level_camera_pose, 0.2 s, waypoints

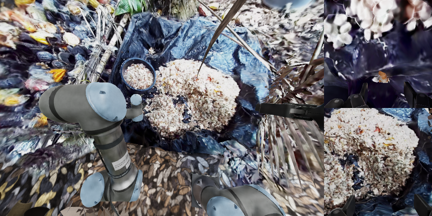R 324 285 104, 7 88 47, 99 0 -15, 88. L -312 789 425, -32 83 46, -77 5 -63, 59. Camera 807, -7 92 38, 100 7 0
R581571276507588547599500485088 L422697356468583546423505437059

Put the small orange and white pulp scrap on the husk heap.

L421701358466579552427513433048
